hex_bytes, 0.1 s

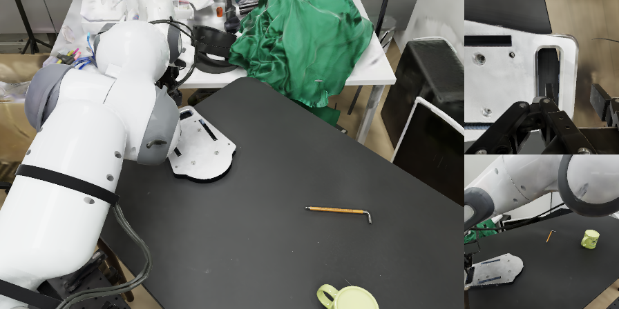R -180 823 889, -1 100 -1, -51 1 86, 44. Camera 876, 0 76 65, 100 0 0

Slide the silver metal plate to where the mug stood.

80080183E800800800813
